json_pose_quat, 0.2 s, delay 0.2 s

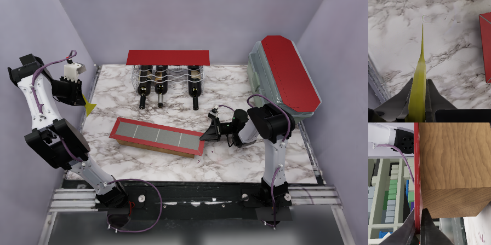R 252 -45 68, -7 100 -3, 0 -3 -100, 3. L 356 459 212, 48 -28 -83, -40 -91 8, 7. Camera -110 43 852, 49 -1 -87, -1 -100 0
{"right": {"position": [0.252, -0.045, 0.068], "rotation": [0.696, -0.717, -0.025, 0.026], "gripper": 0.003}, "left": {"position": [0.356, 0.459, 0.212], "rotation": [0.098, 0.939, -0.184, 0.273], "gripper": 0.007}}

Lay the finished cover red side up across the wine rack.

{"right": {"gripper": 0.000}, "left": {"position": [0.337, 0.472, 0.227], "rotation": [0.063, 0.939, -0.198, 0.274], "gripper": 0.000}}
